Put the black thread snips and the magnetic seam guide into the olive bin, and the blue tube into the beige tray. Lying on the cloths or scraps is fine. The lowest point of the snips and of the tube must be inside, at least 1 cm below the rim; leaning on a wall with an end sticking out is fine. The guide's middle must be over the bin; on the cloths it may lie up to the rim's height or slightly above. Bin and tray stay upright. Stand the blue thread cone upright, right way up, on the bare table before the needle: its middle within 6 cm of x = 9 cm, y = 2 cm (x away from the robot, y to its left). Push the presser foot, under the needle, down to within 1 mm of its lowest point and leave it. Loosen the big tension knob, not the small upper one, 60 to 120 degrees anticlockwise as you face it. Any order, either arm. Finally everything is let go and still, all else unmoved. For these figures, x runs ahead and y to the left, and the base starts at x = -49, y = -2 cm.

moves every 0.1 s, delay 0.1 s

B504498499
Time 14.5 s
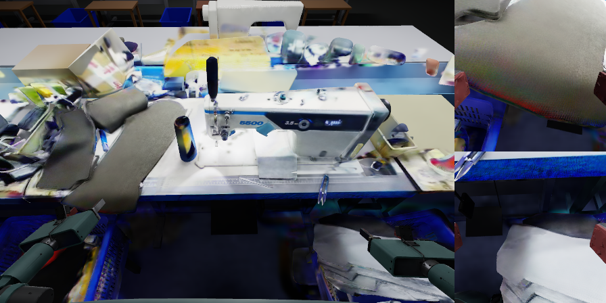C550 R604651302502569572600502496086e610620179 L394653325501549587595472514086e402628190 E500551

R499503497 L502501501 B508495500
R499503497 L502501501 B512493501
R500502499 B515491501
R500502499 B516490501
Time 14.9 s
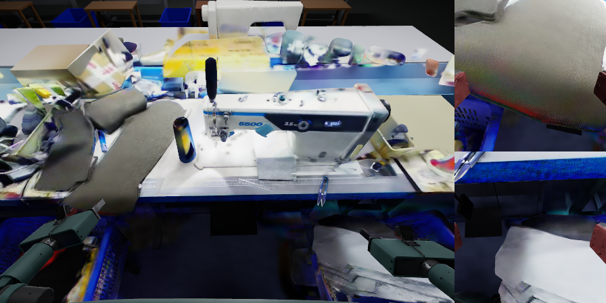C550 R604651303502569573600502496086e610620179 L395653326501549587595472514086e402628190 E500550

R499501498 B516490501
B516490501
B515490501
B515490501
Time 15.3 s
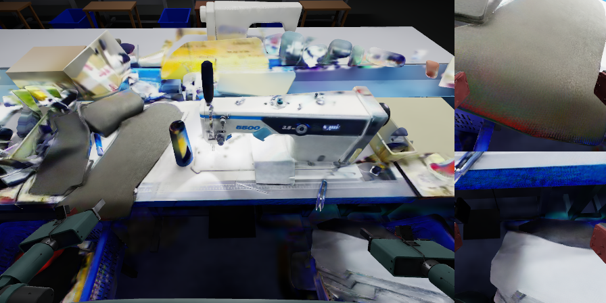C550 R605650305502569573600502496086e611620181 L395652327501549587595472515086e403627191 E500550

B515490502
B516491502
B516491502
B516491501
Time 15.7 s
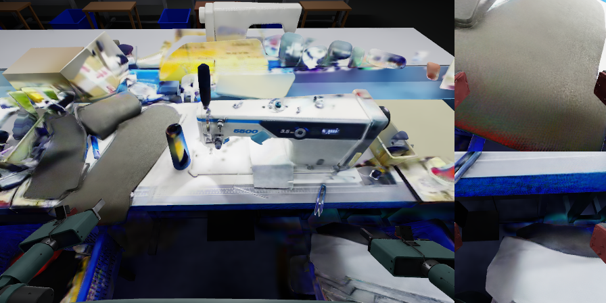C550 R606650305501569573600502498086e614619182 L395652324499549587595472516086e406626189 E500550

B516490501
B515490502
B515490502
B515490502
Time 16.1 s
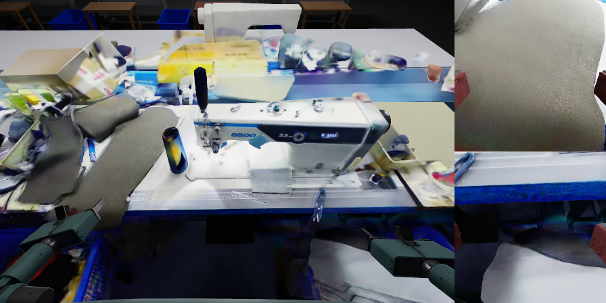C550 R608649303501569573600502497086e616619180 L398651322500549587595472516086e407626186 E500550

B516490501
B516490501
B516490501
B516490502
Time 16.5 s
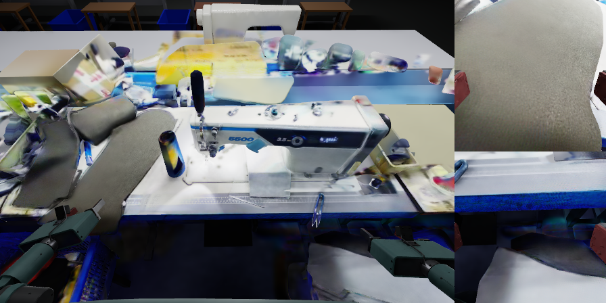C551 R607652300502569572600502496086e613621177 L398654323501549587595472515086e405628187 E500550

B516491502
B516491502
B515491502
B515490501
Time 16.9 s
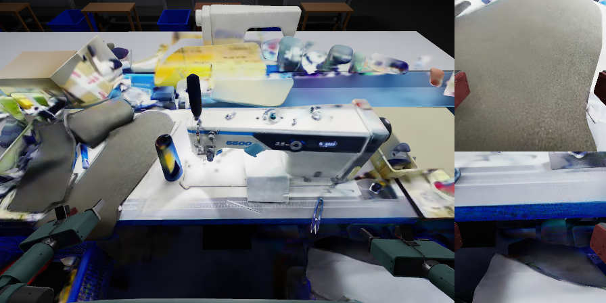C550 R608650304501569572600502497086e616620181 L398652323500549587595472516086e408627187 E500550

B515490501
B516490501
B512493501
B508495501
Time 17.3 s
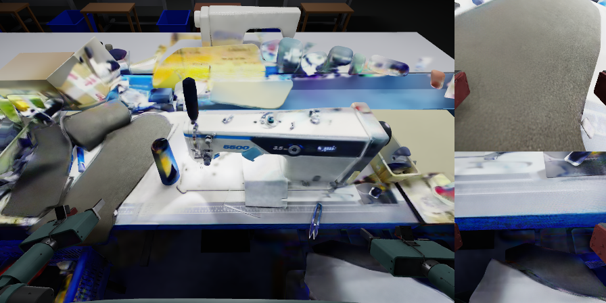C550 R604652301501569572600502498086e612621178 L394654320500549587595472516086e404628184 E500550

hold
hold
hold
hold
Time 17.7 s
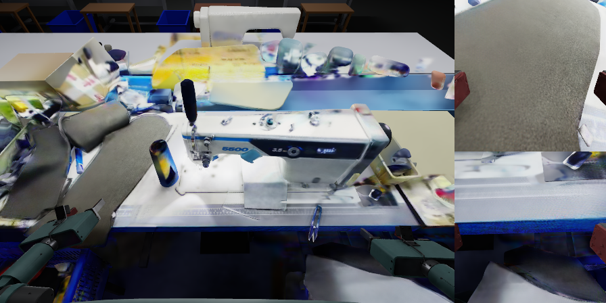C551 R606650303501569572600502497086e612621181 L396652324500549587595472516086e405627188 E500551

R487500504496505501460
R473500507492510502460
R456498512488516502467e453538567
R444498514485520503485e436533586
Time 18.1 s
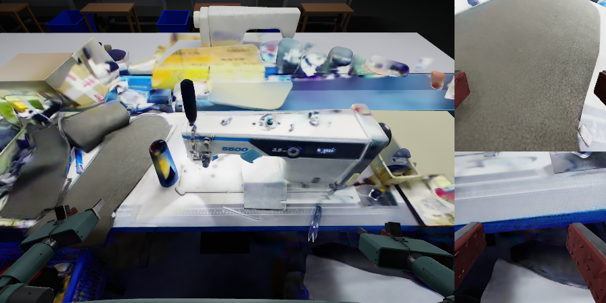C551 R598651304508576565599503485049e601627192 L396652324500549587595472516086e405627188 E500551

R439494518486520503494
R439495517485520504500
R455496512489514503500
R470497508493509502500
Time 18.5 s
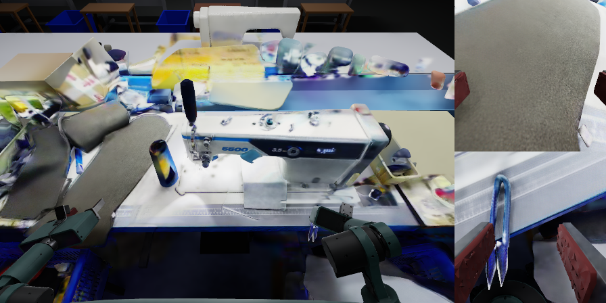C551 R573650311519588543590501457040e573633223 L395652323500549587595472516086e405627188 E500551

R486499504497505501500
R496499502
hold
hold
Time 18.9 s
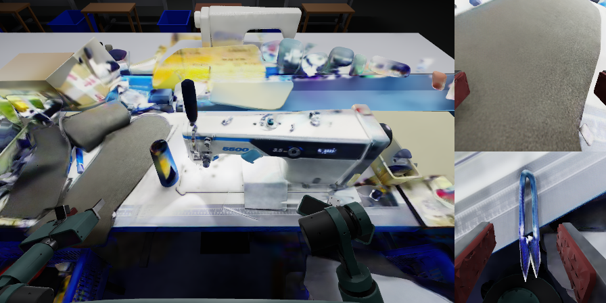C551 R568650312520590538587501452040e566631230 L395652324500549587595472516086e405627188 E500551

hold
R502513503499498500500
R504527506499496500500
R504527505499496500500
R503523503500497500500
R502518502
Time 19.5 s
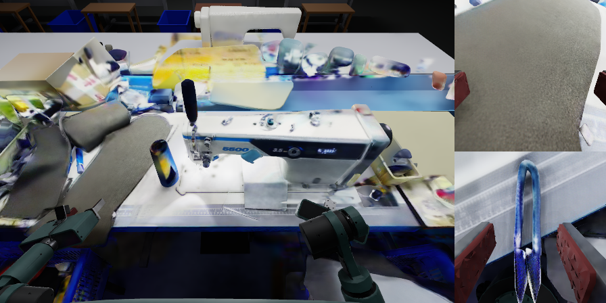C551 R569658315518591538590501456040e570633227 L396652324500549587595472516086e405627188 E500551

R501515501
R501508501500500499460
R501502500499500499460
R500500499499500500475
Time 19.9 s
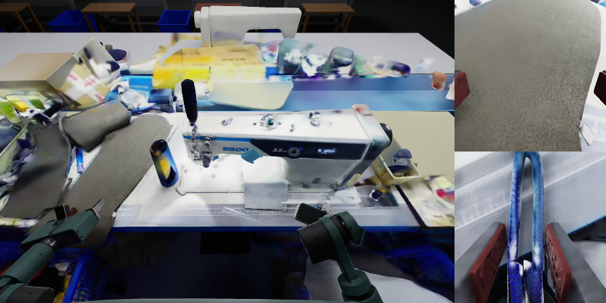C551 R570663315519590538590500456023e572633225 L396652324500549587595472516086e405627188 E500551

R499500500500500501480
R500501500500500500480
R500500500500500500480
R500484503
R500469506
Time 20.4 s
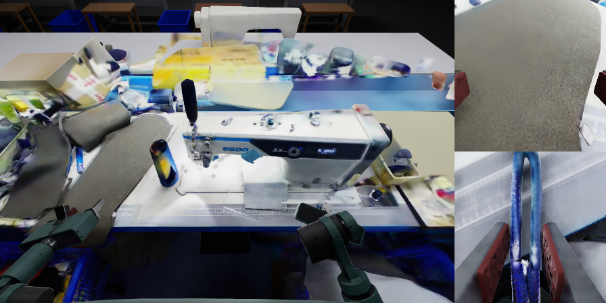C551 R570663315519591538590500456021e571633226 L396652324500549587595472516086e405627188 E500551

R499466508
R499470507
R500483505
R500495502
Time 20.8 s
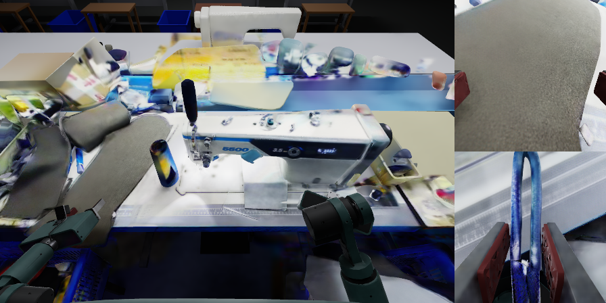C551 R569651317519591538590500456021e568632234 L396652324500549587595472516086e405627188 E500551

hold
hold
R514496501500499500490
R527491502500498500490
R545486503501497500490
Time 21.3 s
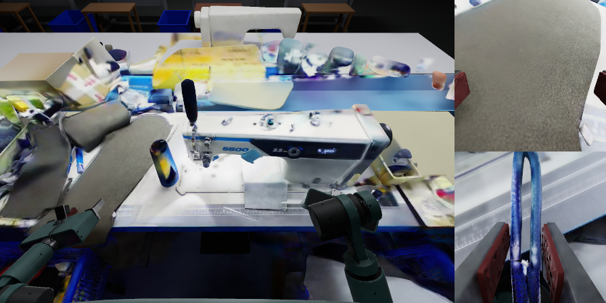C551 R573649317518591538590500457021e570632237 L396652324500549587595472516086e405627188 E500551

R556482503501496500490
R562481504501496500490
R564480506501496500490e557504531
R563480512501495500490e565500533
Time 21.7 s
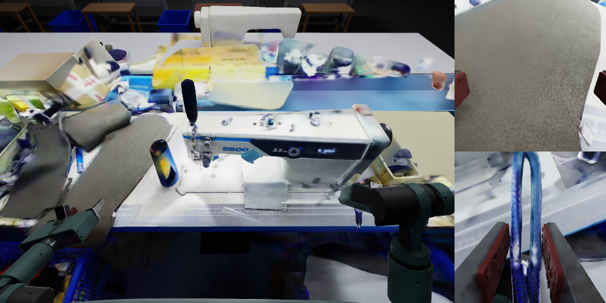C551 R597642319515591539593500464020e583634246 L396652324500549587595472516086e405627188 E500551

R562481517501494499490
R560484522502493499490
R559484528502490500490e563486520
R554485534501490500490e577479513
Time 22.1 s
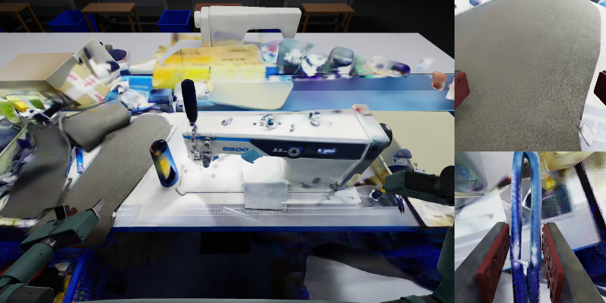C551 R623634327511590543597500475020e607632258 L396652324500549587595472516086e405627188 E500551

R555486538502490499490
R541488548501492499490
R528489557500495500490e546462523
R514491563501497500490e530462530
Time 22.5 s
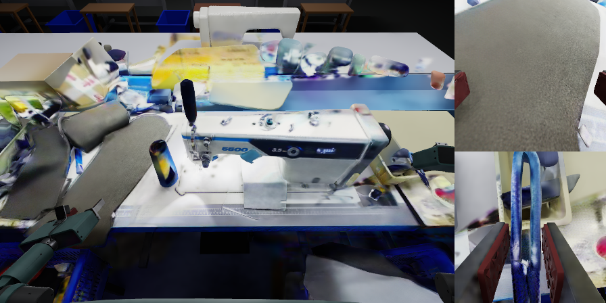C551 R642629346505589545599500488020e634620265 L396652324500549587595472516086e405627188 E500550

R507494564500498499490
R500499563
R499501562
R499501544
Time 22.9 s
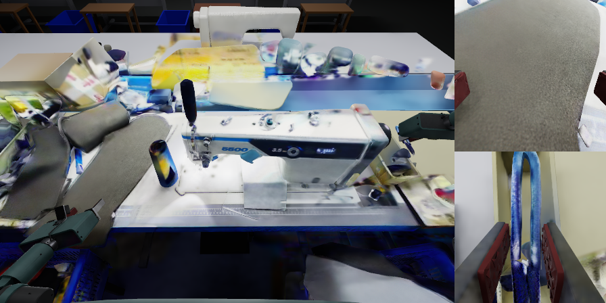C550 R644628373504589545600500491020e640605278 L396652324500549587595472516086e405627188 E500550

R499500530
R500500515
R500500504
hold
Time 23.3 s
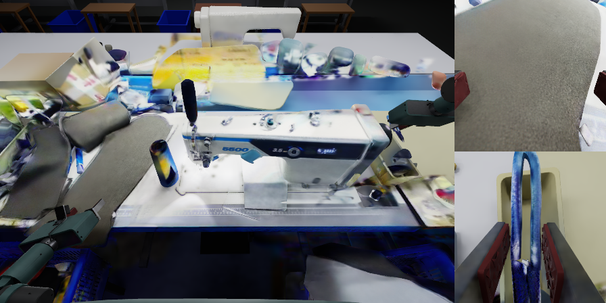C550 R644628384504589546600500491020e640597285 L396652324500549587595472516086e405627188 E500550

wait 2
R499514505500499501490
R499527511
R500540507501499500490
R500552502501498500490e508508487
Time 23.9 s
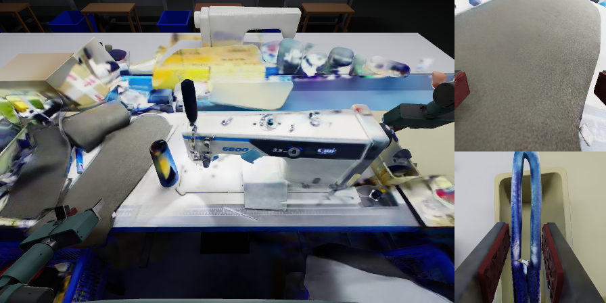C550 R643635387503588547600501493020e641597285 L395652324500549587595472516086e405627188 E500550

R500547498e507505489
R502535497
R500527498
R500523498
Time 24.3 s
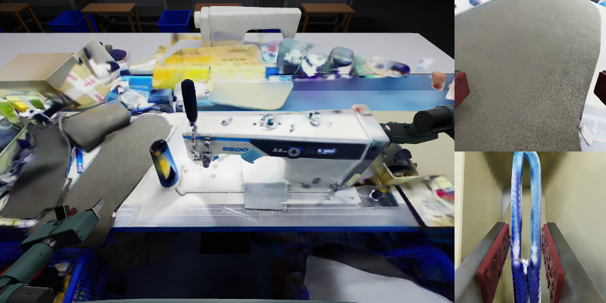C550 R643652387502588547600501494020e643600280 L396652324500549587595472516086e405627188 E500550

R500513498499500500514e503499498
R500503499499500500508e504496500
hold
hold
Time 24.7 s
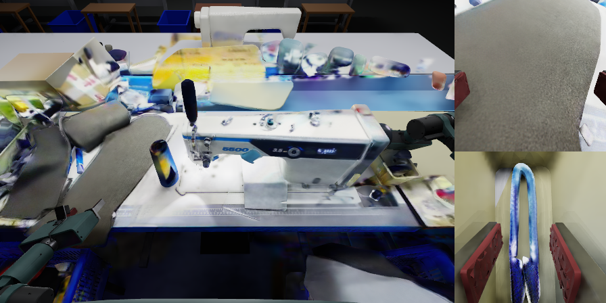C550 R643658385502589545600500494030e643601280 L396652324500549587595472516086e405627188 E500550

hold
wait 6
R500486500
R500472500
R500454499
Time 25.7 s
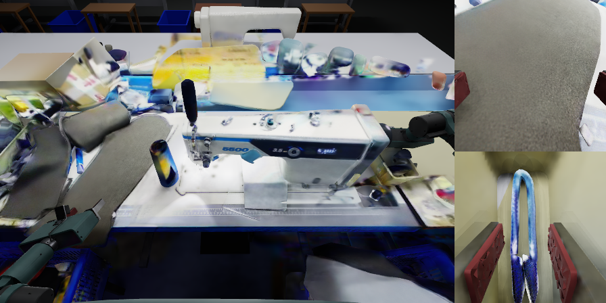C550 R643654386502589545600500494028e644599280 L396652324500549587595472516086e405627188 E500550

R501443496
R503448477e524485488
R504460458501501500500e531493472
R505474445500502499523
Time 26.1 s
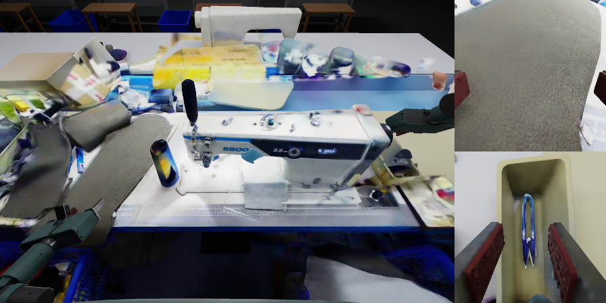C550 R643632379502588547600501494028e651594277 L396652324500549587595472516086e405627188 E500550

R507488438500504499523
R503502437501508499510
R500512437501511499500
R483526452501510499500
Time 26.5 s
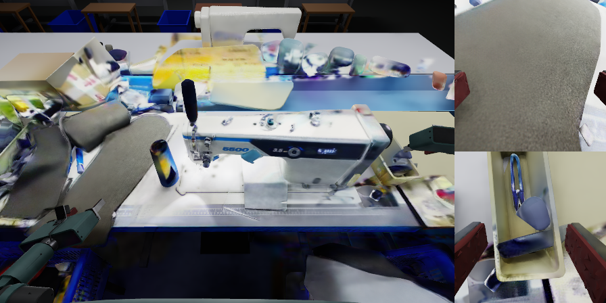C551 R645628354507588547599501484051e662597258 L396652324500549587595472515086e405627188 E500550

R466537464502510499500
R461539473502509500500
R462538476501508499500
R470529482500505499500e481525494
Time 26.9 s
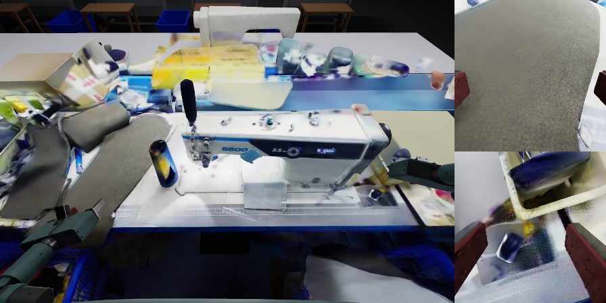C550 R631643339515586548595501468051e660604247 L396652324500549587595472515086e405627188 E500550

R481518489500503500500e485518495
R491509494
R496503498
hold
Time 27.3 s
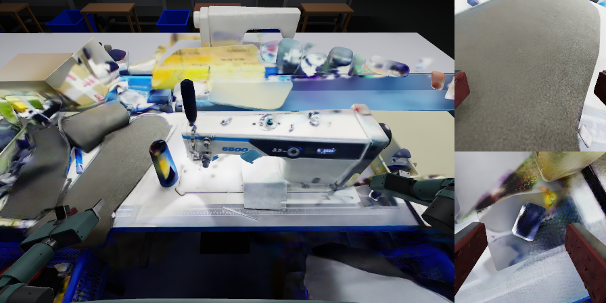C550 R624650335517586547593501464051e655611246 L396652324500549587595472515086e405627188 E500550

hold
R503513506
R505526513
R504526512
R503523509500501499500
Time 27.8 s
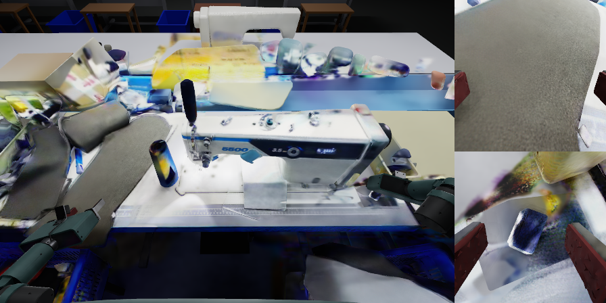C550 R625656338517586548593501464051e654612246 L396652324500549587595472515086e405627188 E500550

R501518505
R500515503
R500508501500500500460
R500502500500500500460
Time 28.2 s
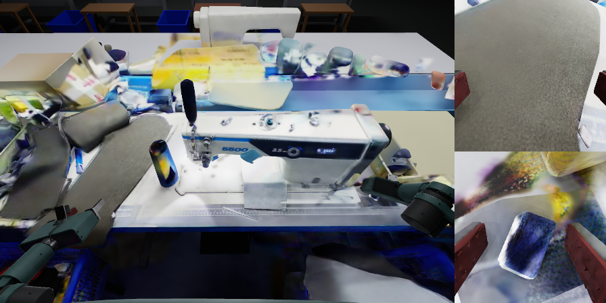C550 R626663340519586548593500463044e653613245 L396652324500549587595472515086e405627188 E500550

R500501500500500500463
R500501500500499500469
R500500500500499500469
R499501499500500500469
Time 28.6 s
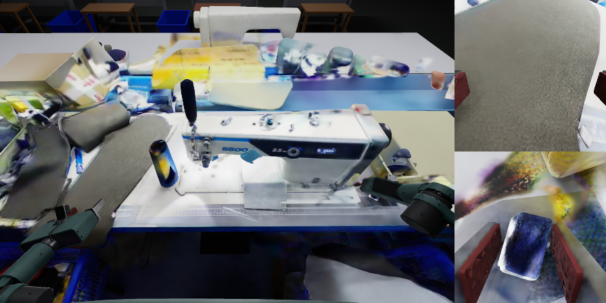C550 R626663341518586548593501464032e653613245 L396652324500549587595472515086e405627188 E500550

R497485494
R496470488
R496469488
R496471490
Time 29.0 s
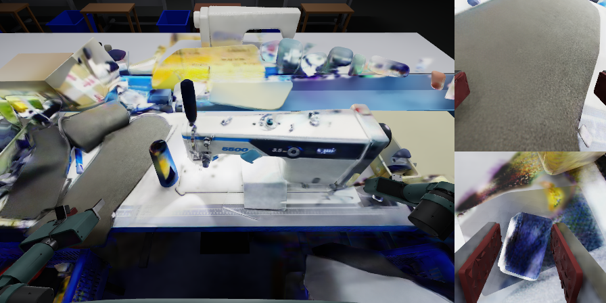C550 R625656336519586547593500464032e654612245 L396652324500549587595472515086e405627188 E500550

R497485495e497502502
R499496499e496504500
hold
hold
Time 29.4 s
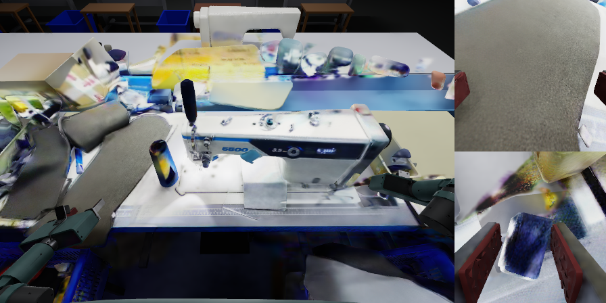C550 R624650335518586548593500464032e654612246 L396652324500549587595472515086e405627188 E500550

hold
R508489502
R516479505
R526466510
R534456513500499500490
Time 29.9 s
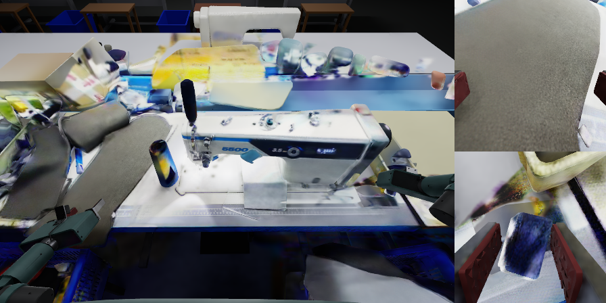C551 R629644336518586547593500464032e656609247 L396652324500549587595472515086e405627188 E500550

R533458528499493501490
R530466542498488501490
R520478554497485502490
R512490561497482502490e487485546
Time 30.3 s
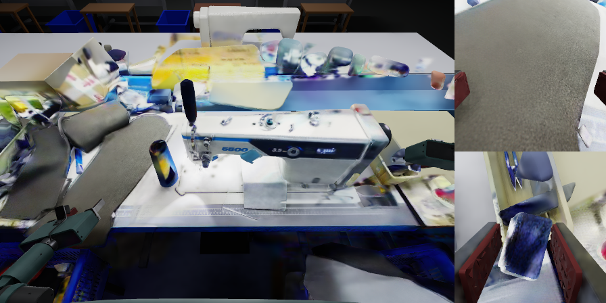C550 R642629349511588546597499477032e659601257 L396652324500549587595472515086e405627188 E500550

R504500564498488501490e479489548
R500506562500496501490
R496517556
R496527552500499500490
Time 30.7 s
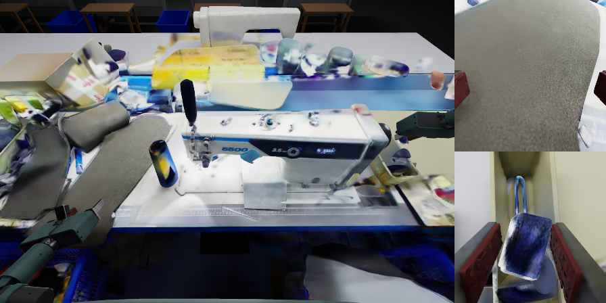C550 R645630376503589546600500492031e652596275 L396652324500549587595472516086e405627188 E500550

R497539530
R497546511500498500490
R499540502
R500532499e502505494
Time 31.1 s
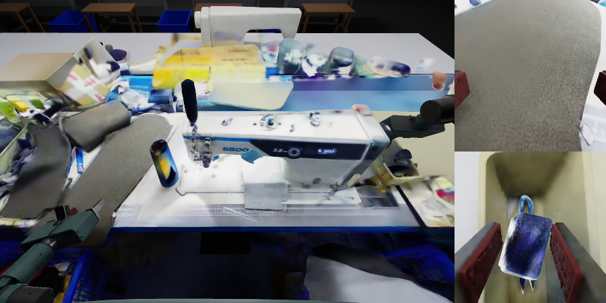C550 R644646387502589546600500494031e644597282 L396652324500549587595472516086e405627188 E500550

R500525498e505501494
R500520497
R500512498500500500514
R500504499500500500507
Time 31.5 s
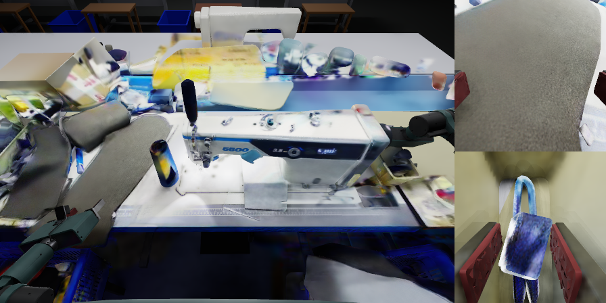C550 R643656386502589546600500495033e644599280 L396652324500549587595472516086e405627188 E500550

hold
hold
hold
hold
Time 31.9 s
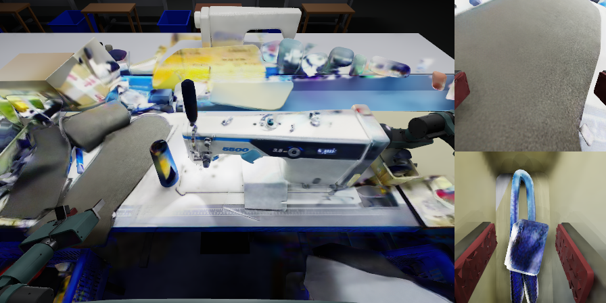C550 R643657386502589545600500495038e644599280 L396652324500549587595472516086e404628189 E500550

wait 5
R500488500 L492500511495499501460
R500476500 L484499522490498501460
R501460499 L474496537485496502466
R501448499 L466494549480495503484
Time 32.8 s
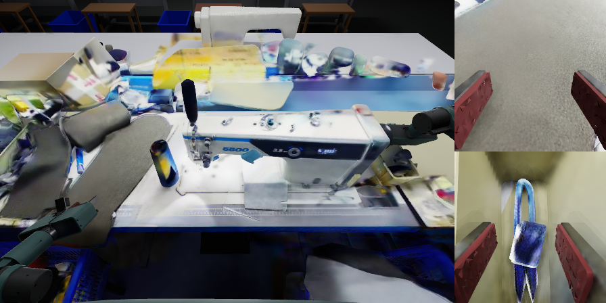C550 R643650386503589545600500495038e646597280 L391653329498559581594475521050e399632203 E500550

R502450484 L463491556479495504493
R503455467501501500500 L462490557479494504500
R506471456500502500500 L464489554480494504500
R506484452500502500500 L466489552481495503500
